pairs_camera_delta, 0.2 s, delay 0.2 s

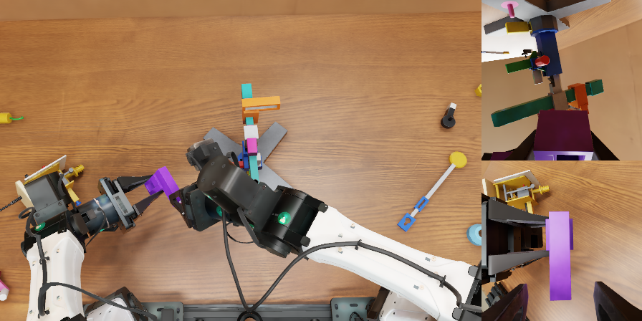R -97 59 725, -69 -5 72, 69 -32 65, 49. L -164 49 780, 79 -41 46, -51 -86 10, 30. Camera 913, 0 -34 -94

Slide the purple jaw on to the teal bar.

R: position x=+0 y=+0 z=+0 rotation rx=+0.0 ry=+0.1 rz=+0.0 grip=+1 | L: position x=+1 y=+4 z=+3 rotation rx=-0.9 ry=+2.6 rz=-1.0 grip=-30
